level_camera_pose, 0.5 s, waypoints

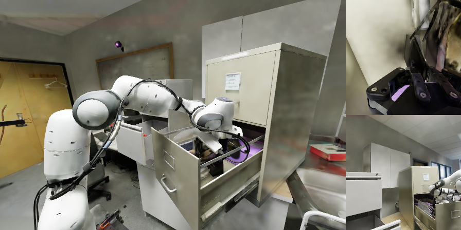R 228 404 603, 5 97 23, -40 -19 89, 15. Camera 638, -1 24 97, 100 5 0
R557601401505597523460481589015

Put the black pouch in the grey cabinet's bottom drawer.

R557595401511598518459488591000
